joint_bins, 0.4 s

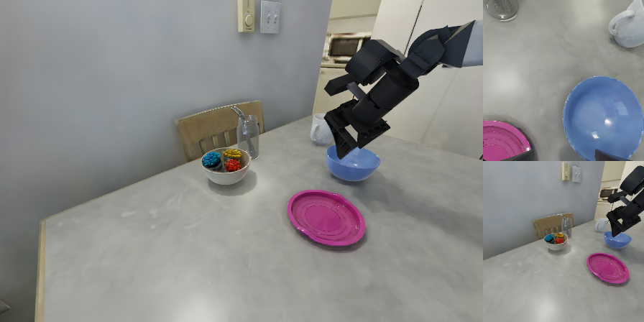R joints 0 133 123 -49 14 6, 538 -39 132, 50 -24 -83, -21 -97 16, 72. Camera 384 461 374, 66 -54 -52, -65 -76 -2

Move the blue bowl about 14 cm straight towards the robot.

128 128 127 128 128 128 248
